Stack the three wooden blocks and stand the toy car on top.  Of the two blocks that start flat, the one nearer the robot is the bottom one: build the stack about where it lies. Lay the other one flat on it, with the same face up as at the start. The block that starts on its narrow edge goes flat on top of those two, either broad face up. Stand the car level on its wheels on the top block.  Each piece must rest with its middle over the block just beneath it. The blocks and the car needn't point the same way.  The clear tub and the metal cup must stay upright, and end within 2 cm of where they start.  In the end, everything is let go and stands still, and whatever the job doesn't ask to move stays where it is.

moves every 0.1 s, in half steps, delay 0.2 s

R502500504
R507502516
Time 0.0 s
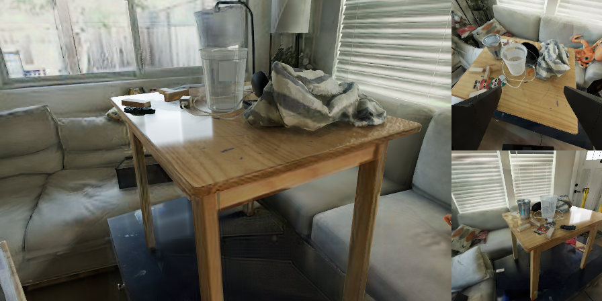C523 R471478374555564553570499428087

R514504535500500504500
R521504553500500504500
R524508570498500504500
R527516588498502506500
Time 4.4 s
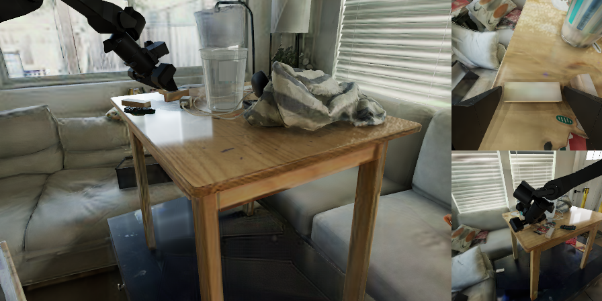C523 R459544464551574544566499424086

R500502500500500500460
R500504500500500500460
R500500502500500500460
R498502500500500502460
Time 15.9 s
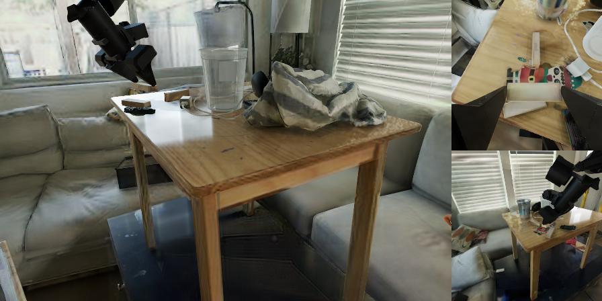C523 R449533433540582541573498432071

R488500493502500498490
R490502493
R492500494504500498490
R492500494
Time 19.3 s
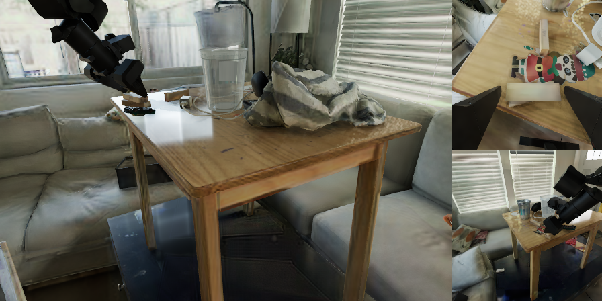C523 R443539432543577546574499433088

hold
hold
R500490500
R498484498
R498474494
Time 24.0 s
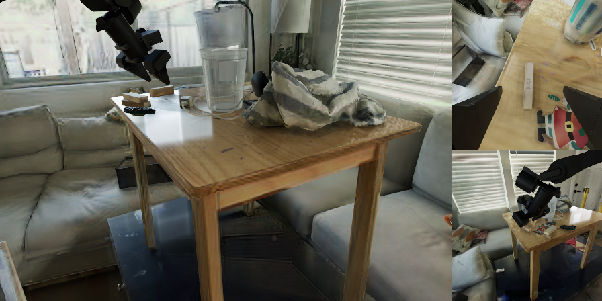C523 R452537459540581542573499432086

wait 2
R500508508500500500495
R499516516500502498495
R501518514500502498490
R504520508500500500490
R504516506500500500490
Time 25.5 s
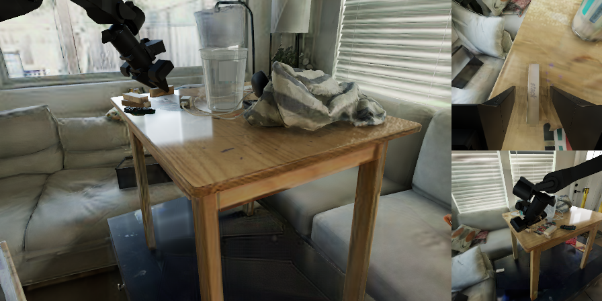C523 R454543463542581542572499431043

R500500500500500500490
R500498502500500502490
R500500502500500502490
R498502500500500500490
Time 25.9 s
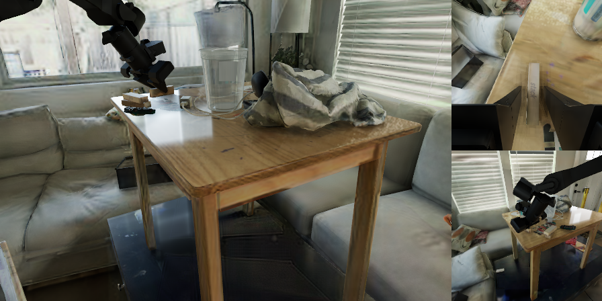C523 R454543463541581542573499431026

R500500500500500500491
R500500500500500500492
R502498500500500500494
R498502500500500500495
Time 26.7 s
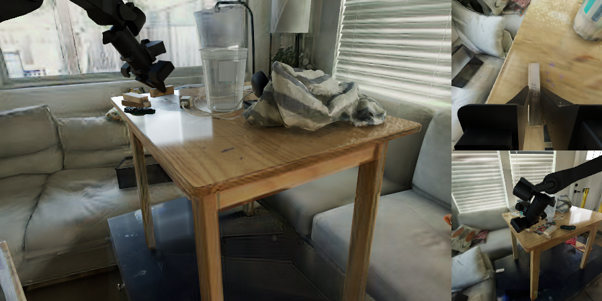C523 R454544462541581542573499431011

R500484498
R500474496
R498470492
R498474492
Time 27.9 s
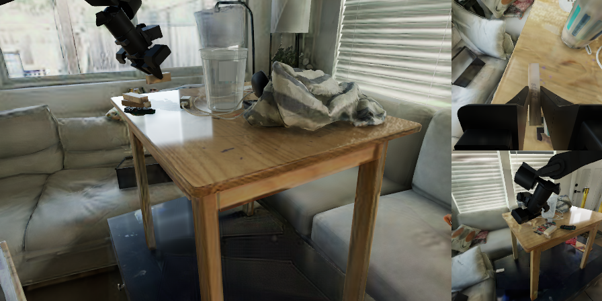C523 R453534460541581542573499431011

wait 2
R502500498
R509498490
R519496479500498500500
R530496468498496502500
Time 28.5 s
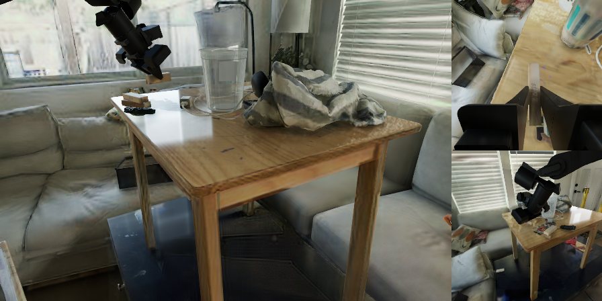C523 R453534459541581542573499431011

R535496456
R537494442498496500500
R538496432498494500500
R537500424498494500500
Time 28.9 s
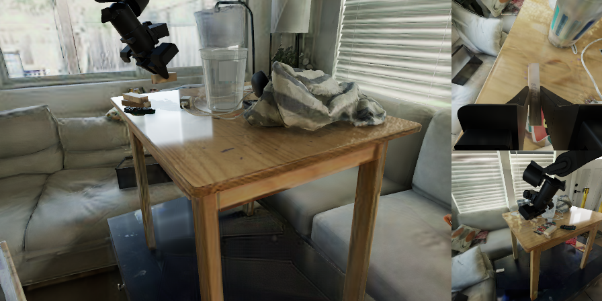C523 R459532452540582542574499432011

R533502414500494500500
R527504407500494500500
R520506405500492500500
R516510403500492500500
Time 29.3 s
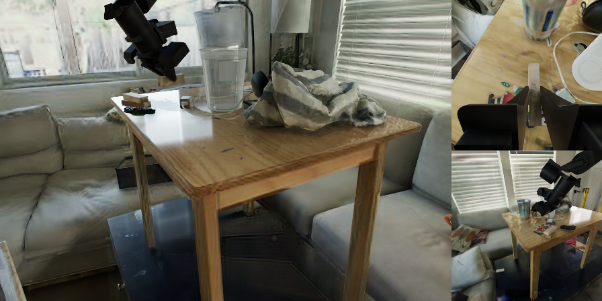C523 R467532436538582543576499435011

R510512404500494500500
R501516408500494500500
R495516416500494498500
R492516427
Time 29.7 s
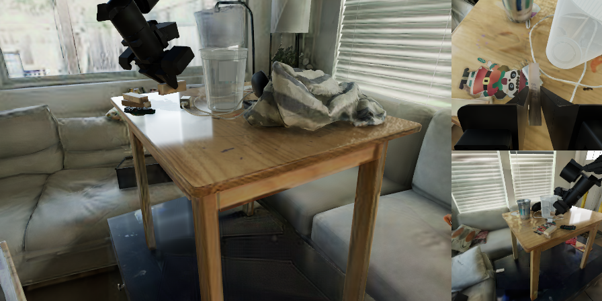C523 R469533419536582545579499438011

R493512442502496498500
R492510457
R496506474
R499502490
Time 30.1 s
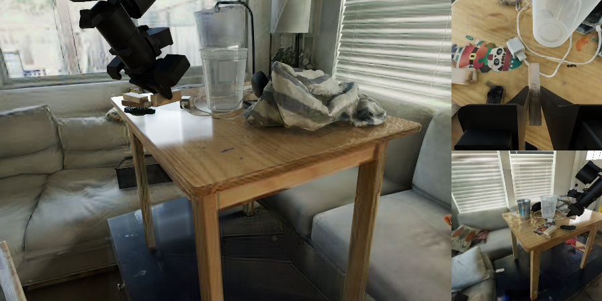C523 R468536402535581546580499441011

hold
hold
hold
hold
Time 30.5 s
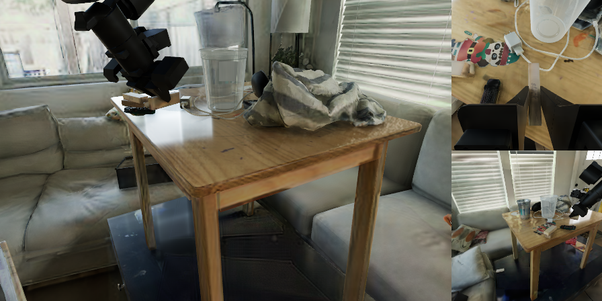C523 R468536400535581547581499441011

R500508500500498500490
R500516500
R500518502
R500520502
R500520500
R500518500
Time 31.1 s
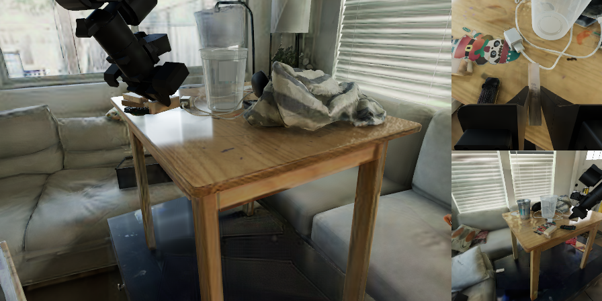C523 R468539400535581547581499442011

R500512500
R502508500
R502510500
R500510500
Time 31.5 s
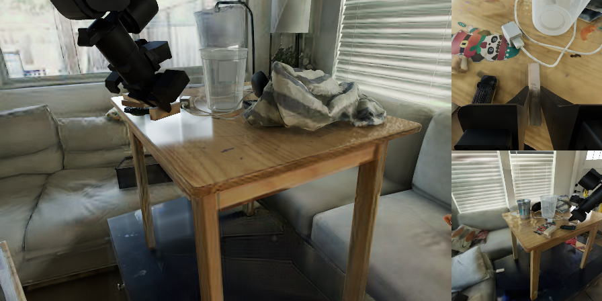C523 R468542400535581547581499442011

R500508500
R500506500
hold
R500502500500500502519
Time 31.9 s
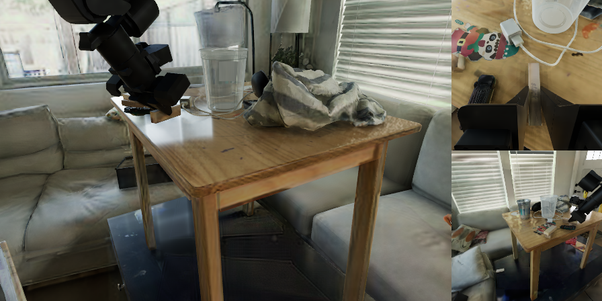C523 R468543400535581547581499442011

R500500500500500500519
R500500500500500500517
hold
hold
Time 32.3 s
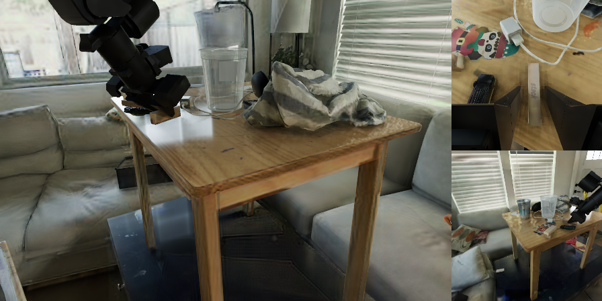C523 R468544400535581547581499442031

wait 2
R500492500
R498482498
R496474496500500500540
R496472494500500500540
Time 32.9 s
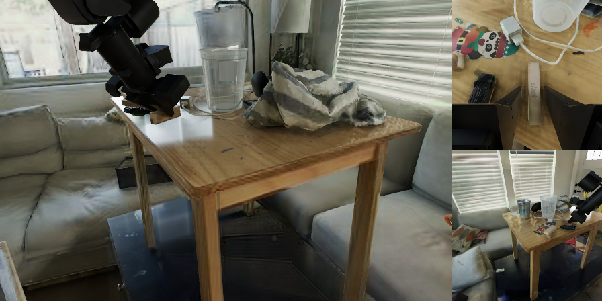C523 R468543400535581547581499442030

R496474494500500500540
R498484496500500500520
R498496500500500500506
hold
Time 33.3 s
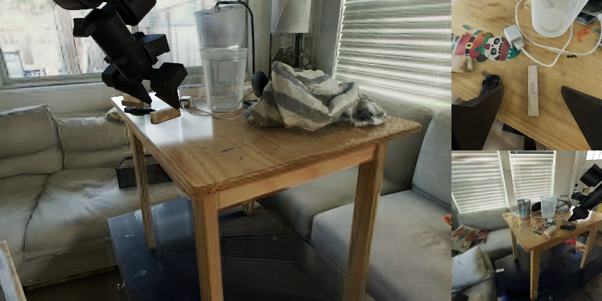C523 R467538399534581547581499442083

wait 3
R496498494490492495500
R493498488479482491500
R491498487473476488500
R493498488475476488500
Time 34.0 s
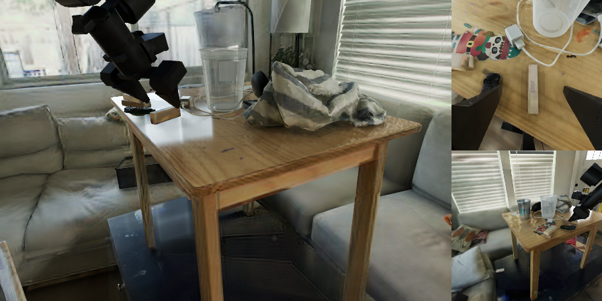C523 R466538398534583545583496445086

R493500488475474490500
R491500487474474492500
R491500487474474492500
R491500489474474492500
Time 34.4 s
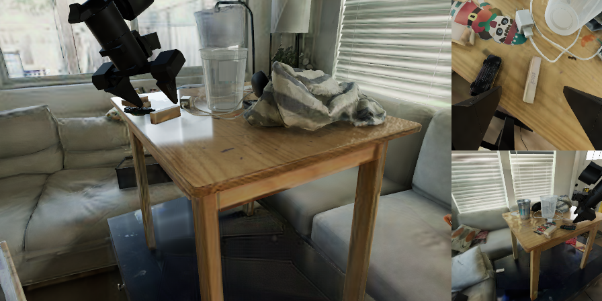C523 R465537396533587536591481463086

R493502490474474492500
R493500490474474492500
R491502487474472494500
R491502487476472495500
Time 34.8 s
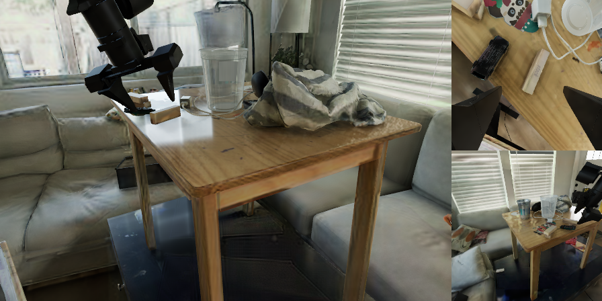C523 R463537394531591526595472484086

R498502498476472495500
R504502506476474495500
R507500510476472497500
R507500510476472497500
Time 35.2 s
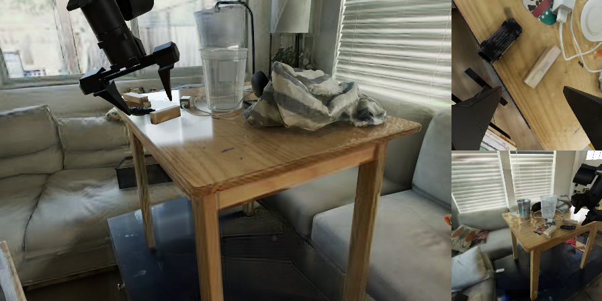C523 R462538392530594516595468508086

R507500510476472497500
R507500510476472499500
R507502510476472499500
R510500509478474499500
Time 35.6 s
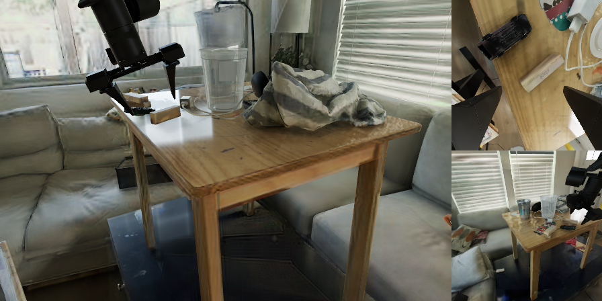C523 R463538394530595507590470531086

R506500506486484499500
R504498506486484501500
R504500506484482501500
R506500506486482501500
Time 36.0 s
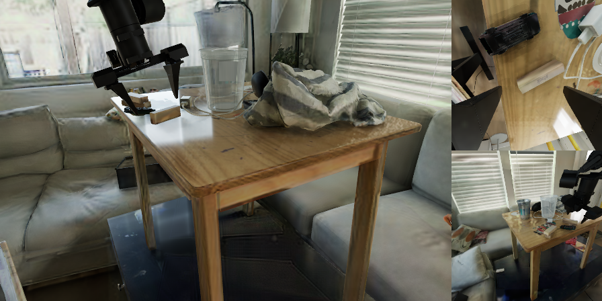C523 R464538396529596499584475548086

R504502504486482501500
R506500506484480501500
R506500506484482501500
R506498508484482501500
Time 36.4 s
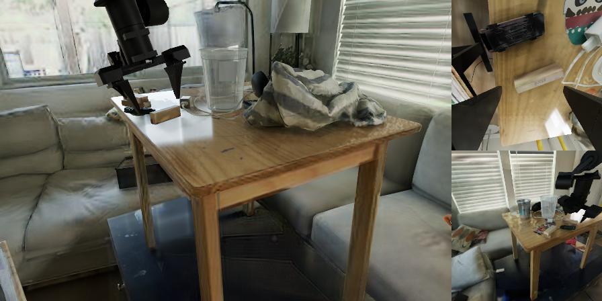C523 R465538397529596493577481561086

R506500506484482501500
R506500506486480501500
R506500506484480503500
R504500506484480503500
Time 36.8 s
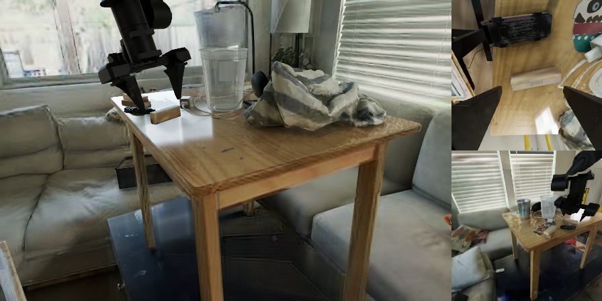C523 R466538398529595486568490572086

R506500504484482503500
R502500502490490501500
hold
hold
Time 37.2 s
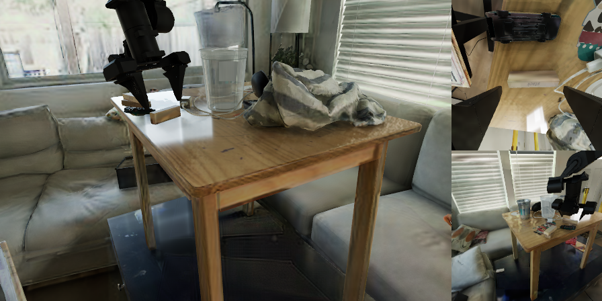C523 R467538399529594480559499581086

hold
hold
R502508500
R502514502
R502518500
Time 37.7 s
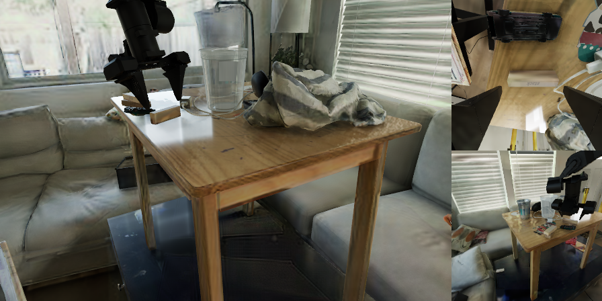C523 R467538400529593480558500581086

R502518500
R502518498
R502516498
R500510500
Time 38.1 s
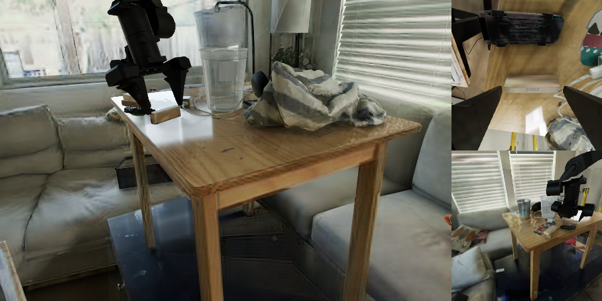C523 R467542400529593480558499581086

R500510500
R500510498
R502510498
R502508500
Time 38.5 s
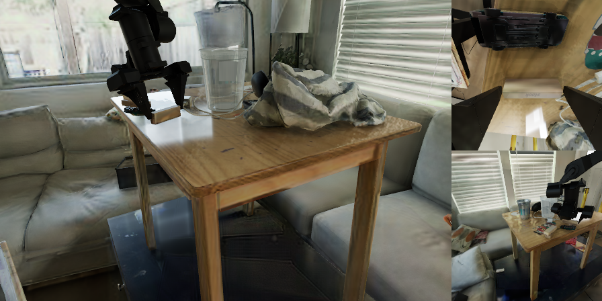C523 R468544400529593480558499581086

R500506500
hold
R500502498500500500460
R500502500500500500460
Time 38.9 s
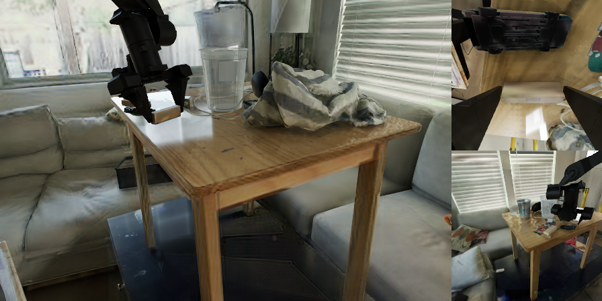C523 R468545400529593480558499581086

R500500498500500500460
R500500500500500500460
R500502498500500500460
R500500500500500500460
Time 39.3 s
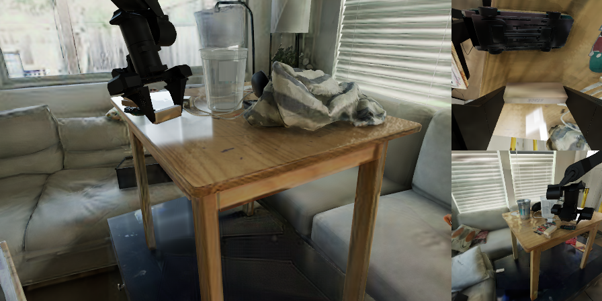C523 R468545400529593480558499581072

hold
hold
R500492500
R500482500
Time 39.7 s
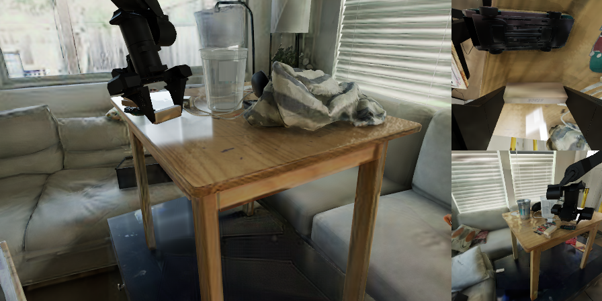C523 R468545400529593480558499581072

R500474500
R500470500
R500482500
R500492500
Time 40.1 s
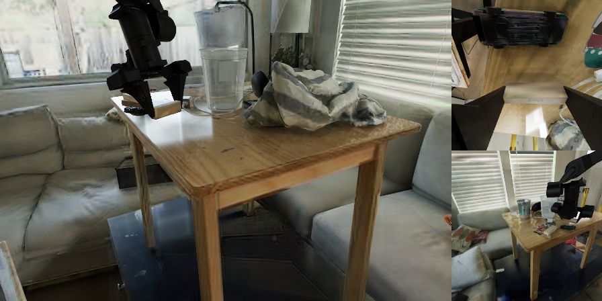C523 R468542400529593479558500581072

hold
hold
R493494510508504498490
R478478535528512498490
R454460561548520499490
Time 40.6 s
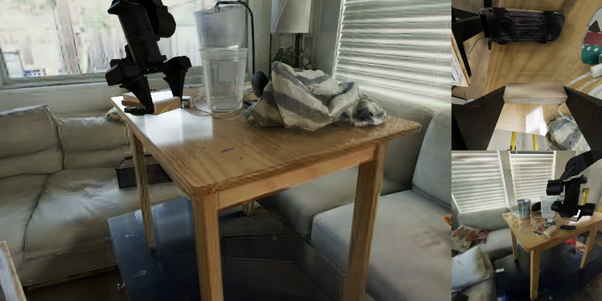C523 R468540400529593480558499581072

R440446575560524502490
R440446565556522505490
R459462544538516506490
R483482517516508503490
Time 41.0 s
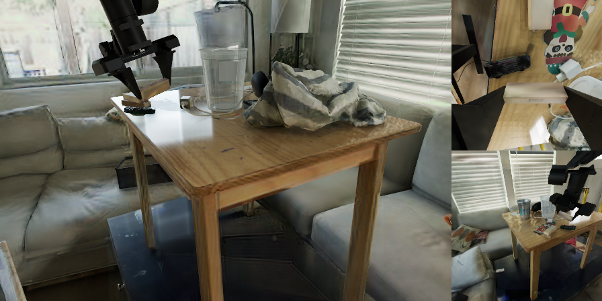C523 R459532411529595507569475568072

R496496502
hold
hold
hold
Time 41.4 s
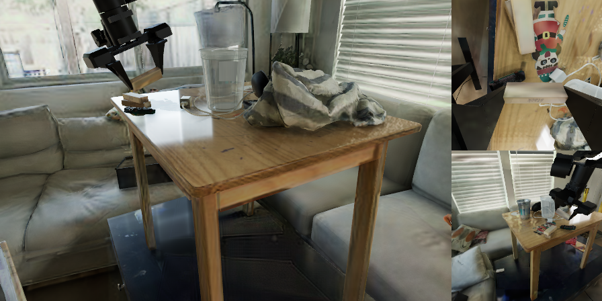C523 R455529415528595516573468561072

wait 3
R496500508512506503490
R491502514522512505490
R489502515530518508490
R489502515532518508490
R489500515531518510490
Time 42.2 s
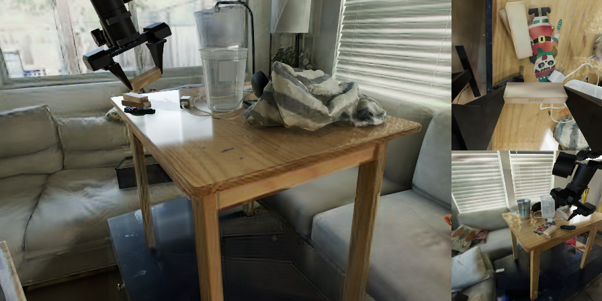C523 R454529416528594521575465556072

R489500515531516510490
R489502513531516512490
R487502515531514512490
R487502515531514514490
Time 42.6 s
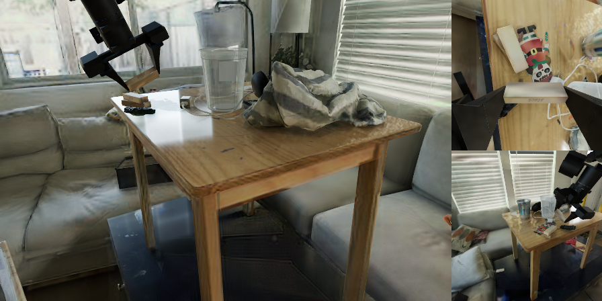C523 R452529419526588540584460535072

R487502515531514514490
R487502515531512514490
R489502515533512516490
R487504515531510516490
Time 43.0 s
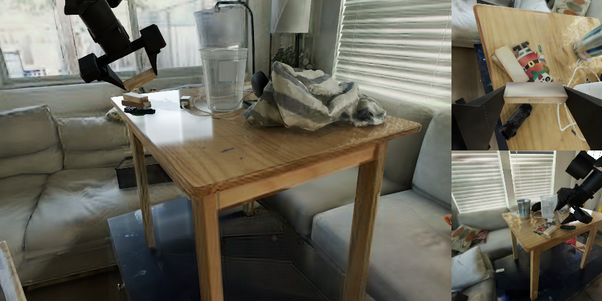C523 R449530422523580556591462517072

R487504515531510516490
R491500510519506509490
R492500508517504511490
R493500510519504511490
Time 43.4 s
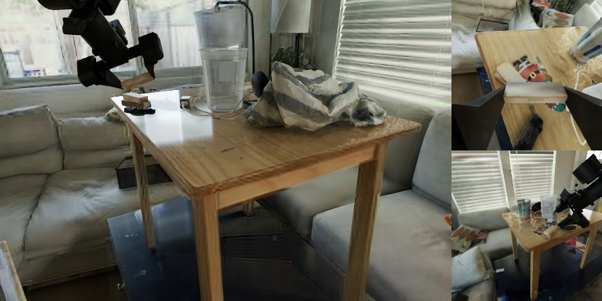C523 R447531425521569570595469502072

R493502510519504511490
R493502510517502511490
R494502508517502511490
R492504508517502511490
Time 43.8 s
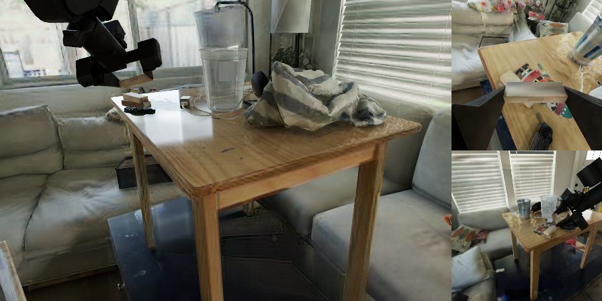C523 R446531427518561577597476496072

R494502506514502509490
R496504506512502509490
R494502506514502509490
R494504506515500511490
